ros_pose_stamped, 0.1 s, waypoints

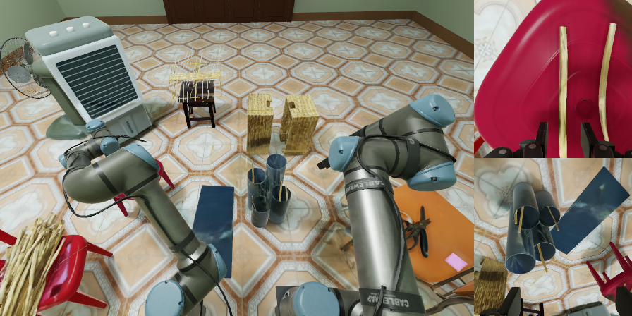R 370 -290 767, 26 38 -89, -60 78 16, 87. L 649 653 373, -3 -1 -100, 51 -86 0, 35. Camera -79 -6 1315, 65 2 -76, 1 -100 -2
right_pose: {position: {x: 0.3697, y: -0.2900, z: 0.7665}, orientation: {x: -0.293, y: 0.926, z: 0.148, w: 0.188}}
right_gripper: {position: 0.0871}
left_pose: {position: {x: 0.6489, y: 0.6528, z: 0.3733}, orientation: {x: 0.964, y: 0.265, z: -0.014, w: 0.003}}
left_gripper: {position: 0.0347}

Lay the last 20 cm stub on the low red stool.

right_pose: {position: {x: 0.3697, y: -0.2899, z: 0.7665}, orientation: {x: -0.293, y: 0.926, z: 0.148, w: 0.187}}
right_gripper: {position: 0.0876}
left_pose: {position: {x: 0.6502, y: 0.6539, z: 0.4577}, orientation: {x: 0.964, y: 0.265, z: -0.013, w: 0.001}}
left_gripper: {position: 0.0762}
